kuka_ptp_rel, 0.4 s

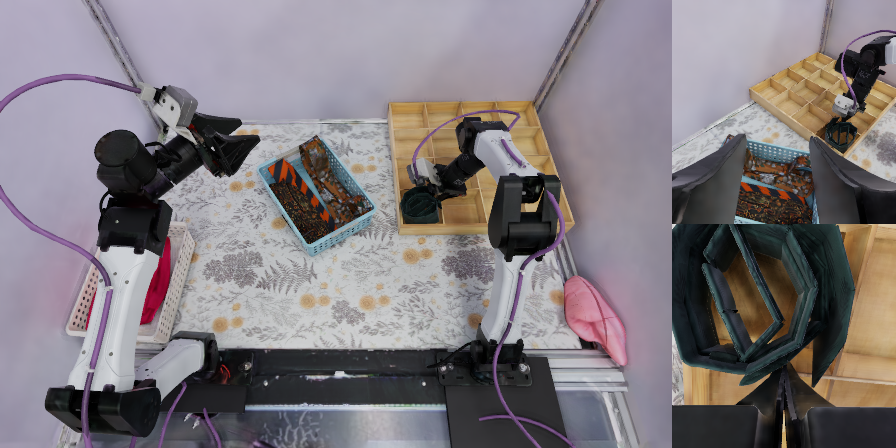R joints 1 125 102 -69 -27 -100, 418 -249 68, -2 47 -88, 98 16 6, 0. L joints -3 59 71 -4 42 -7, 305 169 451, 70 -71 8, -71 -70 2, 47. Camera -171 -1 960, 50 2 -87, 1 -100 -2

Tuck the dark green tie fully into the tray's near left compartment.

R: PTP_REL {A1 0.17, A2 -0.07, A3 -0.27, A4 0.27, A5 0.00, A6 0.17}
L: GRIP(47.0)
